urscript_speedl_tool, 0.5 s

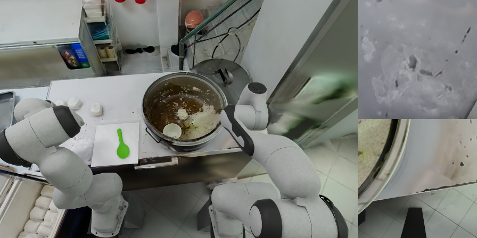R 304 901 498, 0 100 -1, 100 0 -4, 46. L -591 1084 529, -1 100 -1, 84 1 55, 77. Camera 1478, 2 86 50, 100 -2 0

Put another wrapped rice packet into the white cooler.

speedl(in_tool([0.000, 0.000, 0.000, 0.00, 0.00, 0.00]), a=5) # right
rq_move(103) # right
speedl(in_tool([0.082, 0.119, 0.010, -0.01, -0.01, 0.29]), a=5) # left
rq_move(3) # left
